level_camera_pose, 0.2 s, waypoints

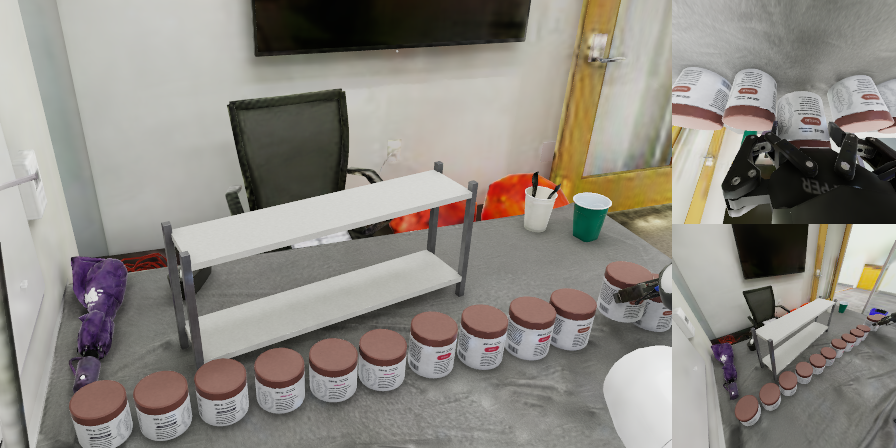R 632 736 1043, -24 70 67, -94 -1 -33, 86. Camera 843, 0 48 88, 100 0 0
R658684511476570567406499467086

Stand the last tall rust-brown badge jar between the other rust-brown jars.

R654691510474571566407499464046
